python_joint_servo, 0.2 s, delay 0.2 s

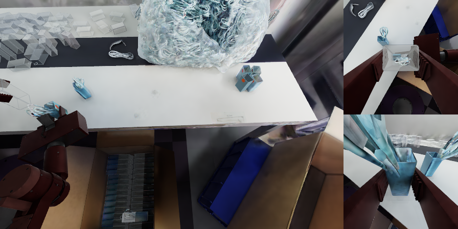R joints 16 46 -1 -97 -29 -21 86, 465 -78 732, 17 93 -31, 98 -18 1, 29. L joints -34 108 -15 -88 -47 107 -82, 450 -86 892, 49 -9 -87, -19 -98 -1, 41. Camera 622 -505 1169, 28 30 -91, 73 -68 0
right.servo_j([0.283, 0.810, -0.021, -1.695, -0.498, -0.360, 1.507])
right.gripper.move(0.029)
left.servo_j([-0.597, 1.882, -0.260, -1.543, -0.814, 1.862, -1.436])
left.gripper.move(0.041)

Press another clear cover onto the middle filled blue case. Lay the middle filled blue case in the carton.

right.gripper.move(0.000)
left.servo_j([-0.587, 1.836, -0.171, -1.568, -0.830, 1.772, -1.476])
left.gripper.move(0.000)
